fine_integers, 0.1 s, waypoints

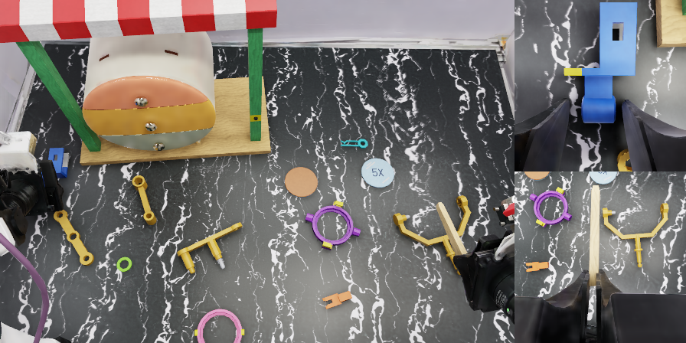R 174 -277 236, 80 18 -57, 21 -98 0, 8. L 354 446 23, 78 7 -63, 9 -100 -1, 51. Camera -7 10 853, 44 1 -90, 3 -100 0
17386,-27689,23564,-26774,-2848,-14076,758,35441,44591,2250,-27881,-1168,-13380,5144

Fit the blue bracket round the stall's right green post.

17360,-27754,23512,-26822,-2819,-14061,0,35352,44612,2193,-27952,-1151,-13358,5044
